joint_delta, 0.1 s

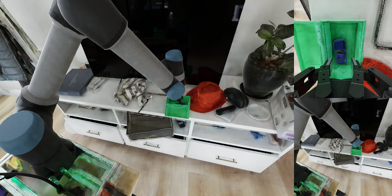R joints -220 -45 100 -153 -96 -142, 571 -339 70, 3 -17 -99, 98 20 0, 37. Camera -35 -472 692, 61 37 -70, 43 -90 -10

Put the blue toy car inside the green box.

R501499501500500500508
